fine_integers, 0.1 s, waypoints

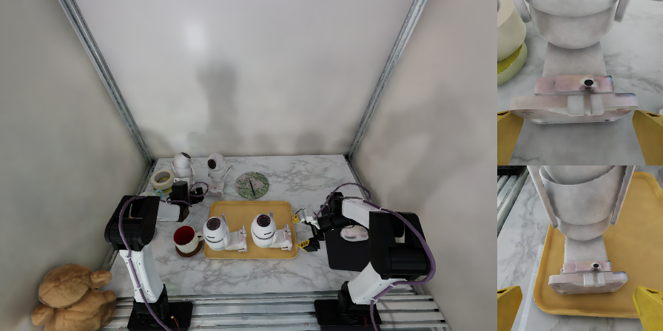R 239 -173 93, -2 84 -54, 100 2 -1, 93. L 483 304 40, 82 13 -56, 18 -98 3, 91. Camera -116 -2 841, 69 1 -72, -1 -100 -2
23905,-17285,9340,-15984,-16269,-8597,9270,48334,30383,4017,-27103,-2651,-14428,9143

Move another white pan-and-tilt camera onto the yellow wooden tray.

23868,-17358,9472,-15954,-16443,-8705,9300,48312,30375,3976,-27050,-2604,-14430,9295
